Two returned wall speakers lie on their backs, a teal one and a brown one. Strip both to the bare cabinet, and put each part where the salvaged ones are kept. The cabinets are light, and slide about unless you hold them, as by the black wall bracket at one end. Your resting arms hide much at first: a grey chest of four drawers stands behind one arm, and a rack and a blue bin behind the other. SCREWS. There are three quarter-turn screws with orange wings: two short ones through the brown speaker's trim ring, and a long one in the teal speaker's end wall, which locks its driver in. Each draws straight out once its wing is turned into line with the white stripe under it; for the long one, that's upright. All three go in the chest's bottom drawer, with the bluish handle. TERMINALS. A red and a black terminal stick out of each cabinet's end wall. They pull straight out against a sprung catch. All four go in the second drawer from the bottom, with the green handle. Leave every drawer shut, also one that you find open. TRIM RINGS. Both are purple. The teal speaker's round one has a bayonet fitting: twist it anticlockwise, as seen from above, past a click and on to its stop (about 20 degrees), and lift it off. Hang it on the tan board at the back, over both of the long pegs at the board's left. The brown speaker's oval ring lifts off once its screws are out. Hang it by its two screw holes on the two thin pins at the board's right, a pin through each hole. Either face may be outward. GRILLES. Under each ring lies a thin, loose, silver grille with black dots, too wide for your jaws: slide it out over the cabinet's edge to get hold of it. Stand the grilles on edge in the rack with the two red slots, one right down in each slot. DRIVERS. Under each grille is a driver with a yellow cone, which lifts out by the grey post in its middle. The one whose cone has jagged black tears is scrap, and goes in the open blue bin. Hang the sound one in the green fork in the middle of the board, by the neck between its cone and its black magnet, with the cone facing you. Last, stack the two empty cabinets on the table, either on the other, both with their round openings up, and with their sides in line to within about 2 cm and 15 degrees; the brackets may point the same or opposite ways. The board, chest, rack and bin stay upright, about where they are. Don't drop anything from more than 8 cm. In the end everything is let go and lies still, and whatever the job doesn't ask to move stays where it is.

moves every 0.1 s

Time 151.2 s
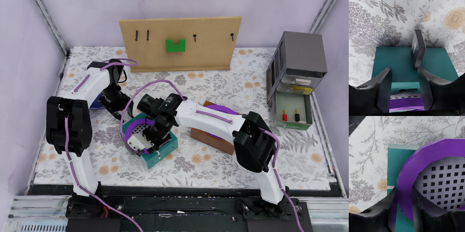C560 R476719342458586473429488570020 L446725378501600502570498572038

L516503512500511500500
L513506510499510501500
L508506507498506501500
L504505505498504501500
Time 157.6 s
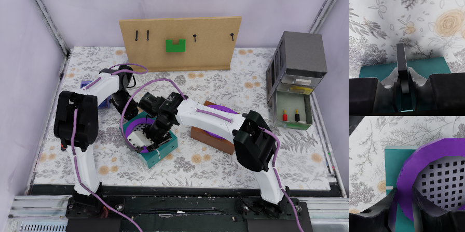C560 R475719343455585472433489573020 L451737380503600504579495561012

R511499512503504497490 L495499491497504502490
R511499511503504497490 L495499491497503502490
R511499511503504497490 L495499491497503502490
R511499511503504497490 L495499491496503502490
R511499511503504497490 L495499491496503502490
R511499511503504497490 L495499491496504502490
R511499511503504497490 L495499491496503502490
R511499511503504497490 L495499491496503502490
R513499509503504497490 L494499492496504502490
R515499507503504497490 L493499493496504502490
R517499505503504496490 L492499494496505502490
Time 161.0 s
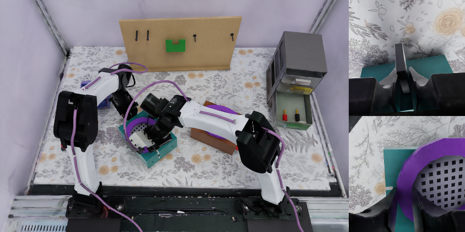C560 R475720343452584474434485573020 L450736380503600505582495557013

R494497499498500496490 L506500503500492500490
R492497499498500495490 L508500504500491500490
R491497499499499496490 L510500505500489500490
R492499498500499497490 L509500505500490500490
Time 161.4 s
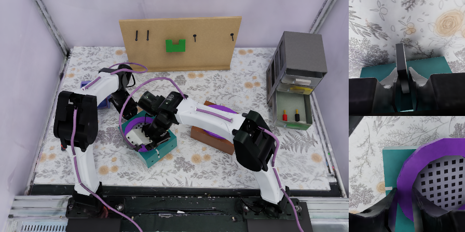C560 R474718343454585473435489575020 L450736380502600505580495559012

R493501497 L508500505500491499490
R494502497 L508500505500492499490
R494502497 L508500504500492499490
R494502497 L509500504500493499490
R494502497 L508500504500492499490
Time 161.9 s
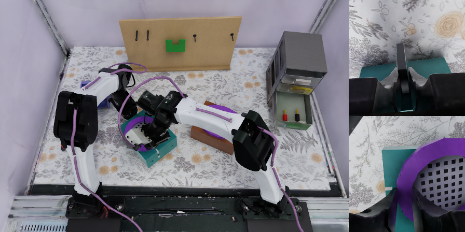C560 R474718344455585473435490575020 L450736381502600505579496561012

R494502496 L508500504500493499490
R494502496 L508500504500494499490
R495502496 L508500503500496498490
R496502496 L508501501499497498491
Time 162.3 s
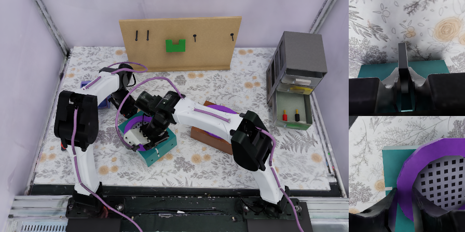C560 R474719344457587475435489575020 L450736382500600505576497565010

R497501495498497501490 L507500500
R496500496499498501490 L506499501
R496500496499498501490 L505499501
R496500497499498502490 L505499501
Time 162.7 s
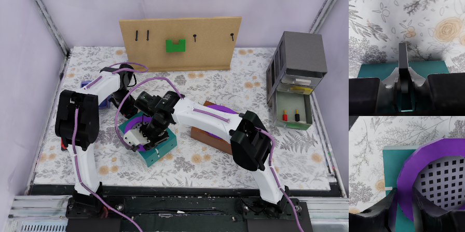C560 R474719344457587475435490575020 L450736381500600504576497565010

R497500498 L505499501
R498500498 L505499501
R497500498 L505499501
R497500498 L505499501
R498500498 L504499501
R497500498 L504499501
R498500498 L504499501
R497500498 L504499501
R497500498 L504499501
R497500498 L504499501
R501500503499501501490 L502499499501502498491
R505501507499503501490 L500499498501504498491
R508501510499504501490 L498499496500506498491
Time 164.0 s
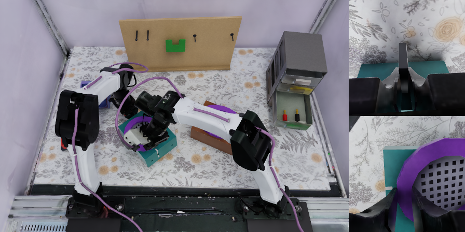C560 R474719344457586473434490575020 L450736381500600504576497565010

R510502512500505501490 L497499495500507498491
R510501511501505500490 L497499495500507498491
R510501511502505499490 L497499495500507498491
R510500511503505498490 L497499495500506498491
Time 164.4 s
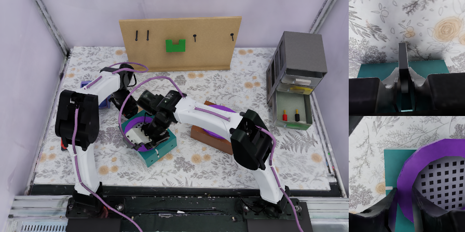C560 R474719344454584471434490575020 L450736382500600505577497564010

R510499512503505498490 L497499495500506498491
R510499512503505497490 L497499495500506498491
R510499512504505497490 L497499495500505498491
R510499512504505497490 L497499495500505499491
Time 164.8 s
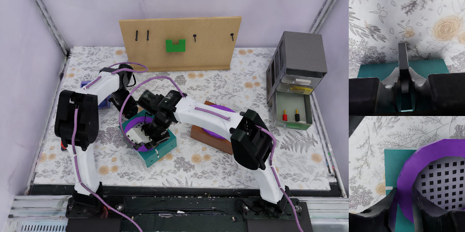C560 R474719344454584470435491575020 L451737382502600505577495563011

R510499511504505497490 L497499495500505500491
R509499511504505497490 L497499495499504501491
R508498510503504497490 L497499495499504501491
R508498510503504497490 L496499495499503502491
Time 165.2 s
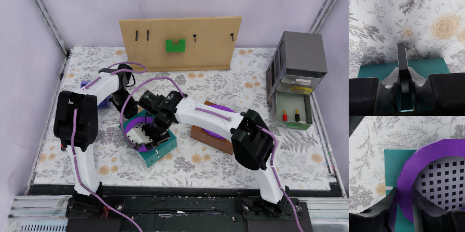C560 R474720343453583471435490575020 L451736382504600506579493562011

R508498510503504497490 L496499495499502502491
R508498510503504497490 L496499495498502502491
R507498510503504497490 L496500495498502502491
R507498510503503497490 L496500494498502503490
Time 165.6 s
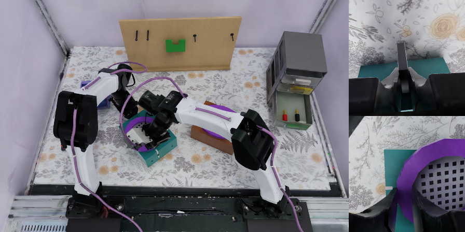C560 R474719344454584471435490575020 L451736382504600507579493561011

R507498510503504497490 L496500494498501503490
R507498510503504497490 L495500494498501503490
R507498510503503497490 L495500494498501503490
R507498510503504497490 L495500494498501503490
R507498510503504497490 L495500494498501503490
R507498510503506497490 L496500494498501503490
R506498510503508497490 L495500494498501503490
R505498511503510497490 L495500494498501503490
R504498511503512497490 L495500494498501503490
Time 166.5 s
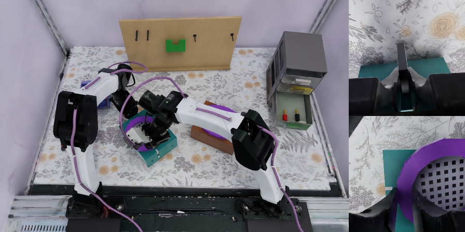C560 R474719344453584472437491577020 L451736382505600507579492561011

R503498511503513497490 L495500494498501503490
R503499511503513497490 L495500494498501503490
R503499512504513497490 L494501494498501503490
R503499512504513497490 L494501494497500504490
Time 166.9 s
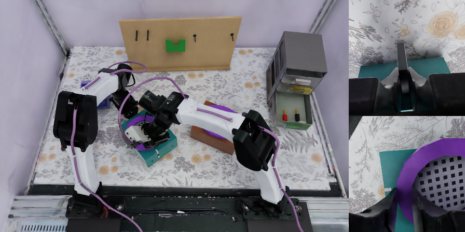C560 R473719344451583474443492582020 L451736382505600507580491560011

R504499513504513497490 L494501494498500504490
R505500514504513497490 L494501494497500504490
R505500515505513496490 L493501495498499504490
R506500516505513496490 L494501494498499504490
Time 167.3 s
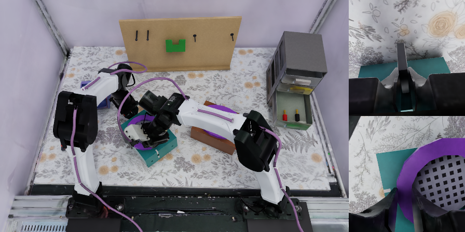C560 R473719344449583477449492585020 L451736382506600507580491560011

R506500516505512496490 L494501495498499504490
R507500516505512496490 L494501494497499504490
R507500517506512496490 L494501494497499504490
R507500518506513496490 L494501494497499504490
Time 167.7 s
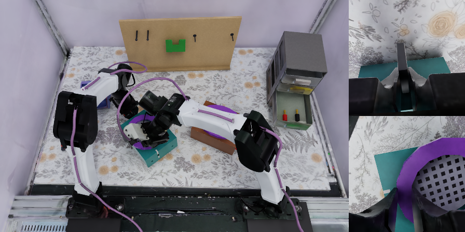C560 R473719344448583478452493587020 L452736382506600507580491559011

R507500517506512496490 L494501495497499504490
R508500518506511496490 L493501495497499504490
R508500518506511495490 L493501495497498504490
R508500518506510495490 L493501495497498504490
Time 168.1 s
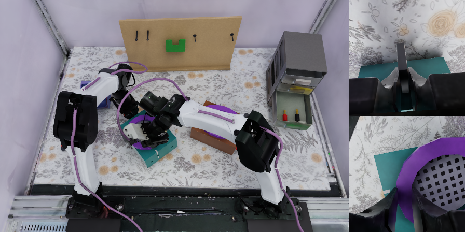C560 R473719344448583479453493588020 L452736382506600507581491559011

R508500518506510495490 L493501495497498504490
R508500519506510495490 L493501495497498504490
R508500518506510495490 L493501495497498504490
R508500518506510495490 L493501495497498504490
R508500518506510495490 L493501495497498504490
R508500518506510495490 L493501495497498504490
R509500519506510495490 L493501495497498504490
R508500519506510495490 L493501495497498504490
R508500519506510495490 L493501495497498504490
R508500517505510494490 L493501495497498504490
R508500515504509493490 L493501495497498504490
R507501514503509492490 L493501495497498504490
R507501513503509491490 L493501495497498504490
R507501512502508491490 L493501495497498504490
R506503511502507491490 L491501495498498505490
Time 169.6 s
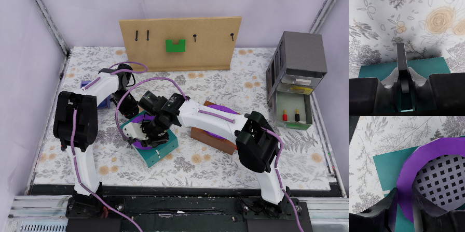C560 R473718344449584479455494589020 L453736381508599506580490559011

R505505511502504492490 L489502496498498506490
R504506511502503492490 L488502497498498507490
R504506510502502492490 L488502497498498508490
R504507509502501492490 L487502497499498508490
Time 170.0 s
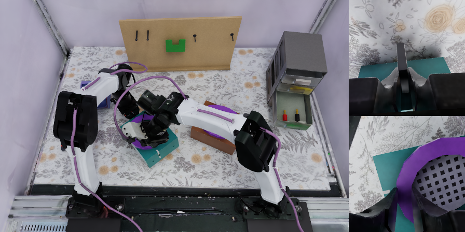C560 R473718344451584479455497589020 L453736381509599506580489559011

R504507509502500493490 L487502497499498508490
R504507509502499493490 L487502497499498508490
R504508508503499493490 L487502497499498508490
R503507508503500494490 L487502497499498508490
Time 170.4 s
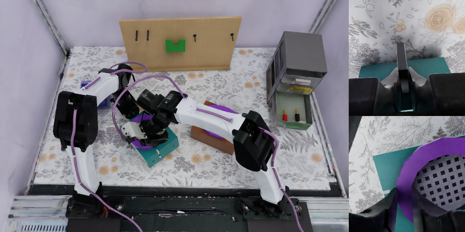C560 R474717344452585478454498589020 L453736381509599506580489559011

R503508508503500494490 L487502498499498508490
R503508509503500494490 L487502498499498508490
R503508508503500495490 L488502498499498507490
R503507508503500495490 L489502497499499507490
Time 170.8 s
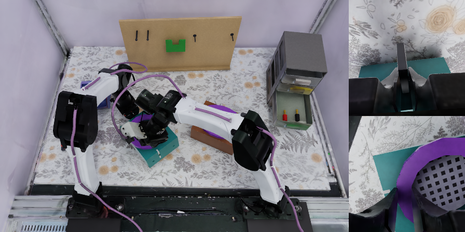C560 R474718344454586477454498589020 L453736381508599506580490559011

R503507508503501496490 L489502497499499507490
R503507508503501496490 L488502497499499507490
R503507508503501496490 L489502497499499507490
R503507508503501496490 L489502497499499507490
R503507508503501496490 L489501497499499507490
R503507508503501496490 L489502497499499507490
R503507508503501496490 L489501497499499507490
R503507508503501496490 L489501497499499507490
R503507508503501496490 L489502497499499507490
R503507506503500496490 L491501498499499506490
R503507504503499496490 L493501498499499506490
R503507503503499496490 L494502499499499507490
R503507502503498496490 L495502500499499507490
R503507501503498496490 L495502500499499507490
R503507500503497496490 L495501500499499507490
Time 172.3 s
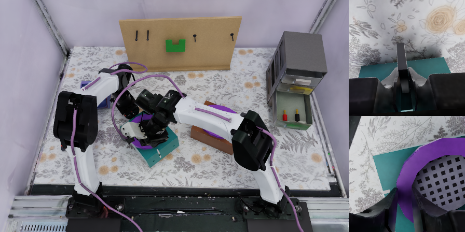C560 R474718344454586477453498588020 L453736381508599506580490560011

R503507499503497496490 L495501500499499507490
R503507499503496496490 L495501500499499507490
R503507499503495496490 L495501500499500506490
R503506498503495496490 L495501500499500506490
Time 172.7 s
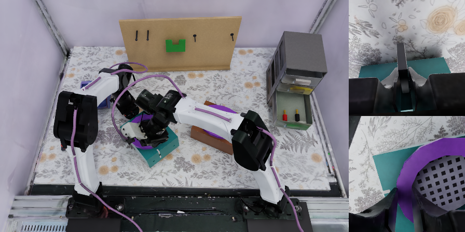C560 R474718344454586477452498588020 L453736381507600506580491560011

R503506498503494496490 L495502501499500506490
R503506497502494496490 L496503500499500504490
R502506497501495497490 L497504499499500503490
R502505496500495497490 L498505498
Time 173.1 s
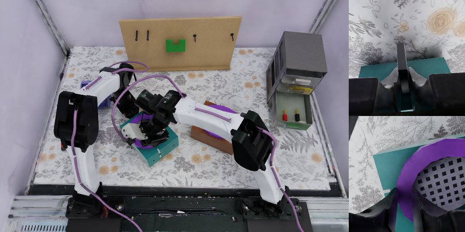C560 R474718345455587478450496587020 L452735381504600506579493561011

R501506496500496497490 L499505499
R501505496500496497490 L499505499
R501505496500497497490 L499504500
R501504497500498498490 L499502501
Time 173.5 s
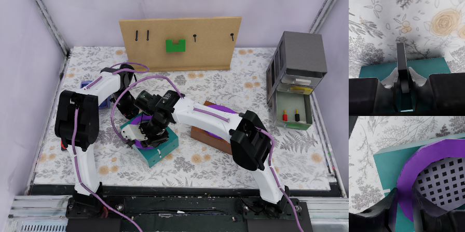C560 R475719344457588478449497586020 L452736381503600504579495561011

R501502497
R501502497
R500501497
R500501497
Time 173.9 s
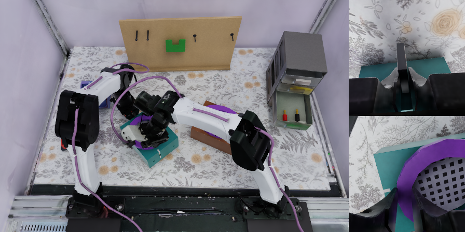C560 R475719344458588478448497585020 L452736381503600504579495561011

R501501498
R501501498
R501501498
hold
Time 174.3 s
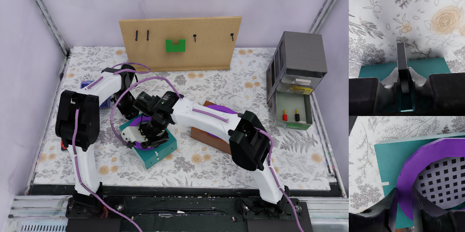C560 R475720344459588478446496584020 L452736380502600504582496557011

L500499503500496498490
L500499503500495498490
L500499503500496498490
L500499503501496499490
L501499503501496499490
L502499502501496499490
R501498500500500501490 L502499502500497499490
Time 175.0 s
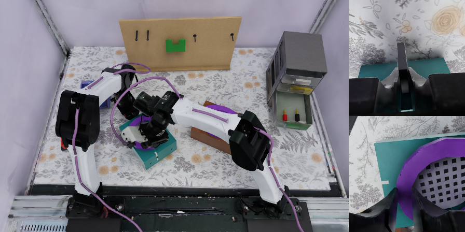C560 R475720344459588478446496584020 L452736380501600504582496558011

R501496501502499501490 L502499502501497499491
R502495502502498501490 L502499502
R503494504502496501490 L502499502
R504494504502495501490 L501499502
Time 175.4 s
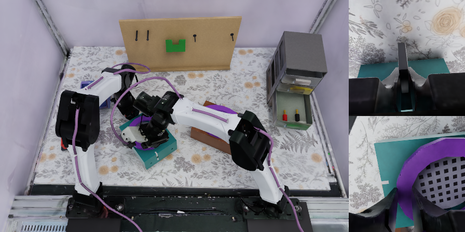C560 R475720344459589478446496584020 L452736380501600504580496559011

R505493505502494501490 L501499502
R505492506501494501490
R504492506501494501490
R503492505501495502490
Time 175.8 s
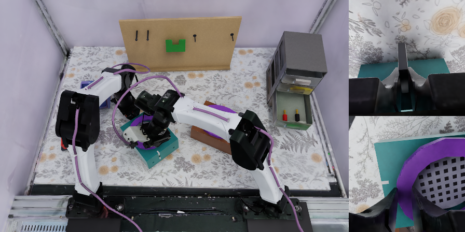C560 R477719345461589477443496582020 L453736380503600504579496562011

R500493505501495502490 L499500502
R499494504501496503490 L498500502501503501491
R499494504501496503490 L498500502501503501491
R499494504501496503490 L498500502501503501491
